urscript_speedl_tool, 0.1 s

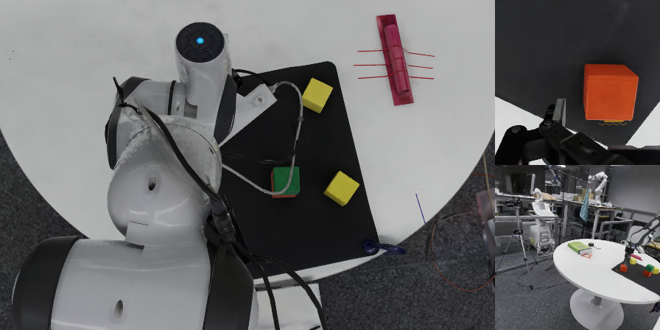R -80 1077 309, -2 100 -2, -77 -3 -64, 86. Camera 1153, -1 98 18, 100 1 0

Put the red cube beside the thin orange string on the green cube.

speedl(in_tool([0.000, 0.000, 0.000, 0.00, 0.00, 0.00]), a=5)
rq_move(1)
